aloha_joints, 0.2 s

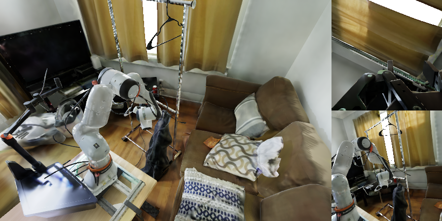R joints -11 30 9 -137 133 85 76, 605 174 516, 69 67 28, 43 -6 -90, 46. Camera -196 -585 1303, 62 40 -68, 54 -84 0
[-0.197, 0.523, 0.153, -2.396, 2.323, 1.488, 1.323, 0.54]

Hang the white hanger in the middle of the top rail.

[-0.155, 0.662, 0.180, -2.321, 2.365, 1.470, 1.235, 0.54]
